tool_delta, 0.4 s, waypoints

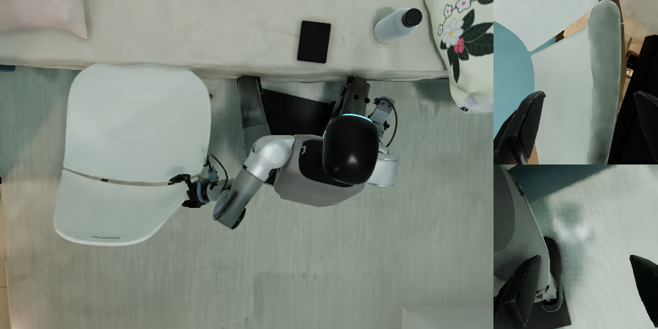R 435 1628 -49, 20 90 39, 90 -2 -43, 78. L -219 1341 -273, -85 52 -12, 31 30 -90, 77. Camera 1898, -1 99 -14, 100 1 0

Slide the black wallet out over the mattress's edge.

R500500500 L596490465496528450501
